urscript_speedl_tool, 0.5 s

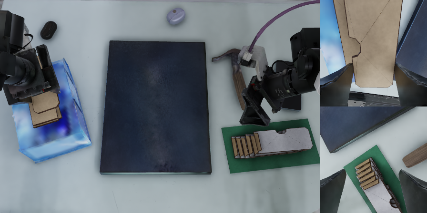R 217 746 315, -65 75 10, 45 27 85, 83. L -275 691 330, -2 93 37, 95 -11 31, 62. Camera 880, 0 92 39, 100 0 0

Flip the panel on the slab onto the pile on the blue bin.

speedl(in_tool([-0.097, 0.002, -0.008, 0.00, -0.37, -0.59]), a=5) # right
rq_move(3) # right
speedl(in_tool([-0.012, -0.006, 0.033, 0.03, -0.01, 0.01]), a=5) # left
rq_move(105) # left
